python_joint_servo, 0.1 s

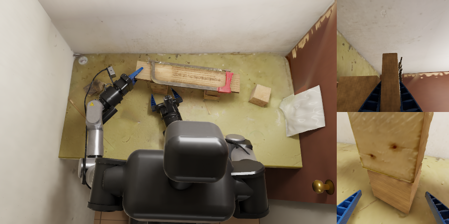R joints -39 -15 78 -74 57 53 17, 456 81 40, 90 36 -25, 37 -93 0, 101. L joints -12 24 6 -84 -68 -45 -88, 509 180 186, 77 -64 -3, -1 -6 100, 21. Camera -27 28 1275, 30 1 -96, 4 -100 0
right.servo_j([-0.672, -0.269, 1.358, -1.294, 0.986, 0.922, 0.292])
right.gripper.move(0.101)
left.servo_j([-0.204, 0.415, 0.111, -1.467, -1.185, -0.791, -1.530])
left.gripper.move(0.021)

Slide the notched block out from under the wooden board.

right.servo_j([-0.686, -0.254, 1.351, -1.262, 0.985, 0.909, 0.302])
left.servo_j([-0.202, 0.421, 0.109, -1.478, -1.188, -0.787, -1.543])
left.gripper.move(0.000)
